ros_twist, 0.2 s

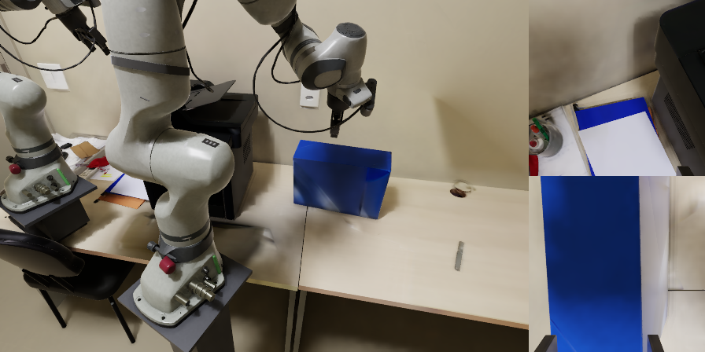R 572 -474 407, 38 10 -92, -89 -23 -39, 60. L 350 392 589, 47 1 -88, -1 -100 -2, 88. Camera -299 -742 841, 69 43 -58, 53 -85 0

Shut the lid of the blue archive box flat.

finished: true
